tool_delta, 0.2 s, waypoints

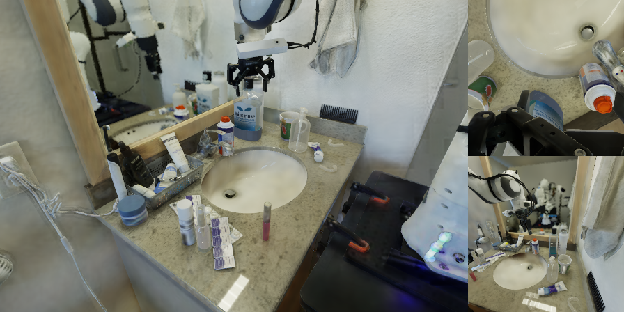R 55 229 799, 6 99 14, -97 9 -22, 88. Camera 489, -1 50 86, 100 1 0

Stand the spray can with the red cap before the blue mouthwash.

R465539521498498519500
